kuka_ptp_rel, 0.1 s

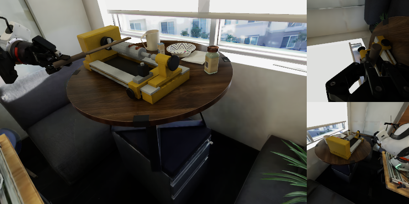R joints 28 -17 10 -160 -76 97 60, 392 -12 173, 50 -84 -20, 0 23 -97, 20. Camera 218 -588 370, 54 59 -60, 67 -73 -11

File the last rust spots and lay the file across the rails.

PTP_REL {A1 0.02, A2 0.12, A3 0.02, A4 0.13, A5 0.21, A6 -0.14, A7 -0.08}
GRIP(0.0)
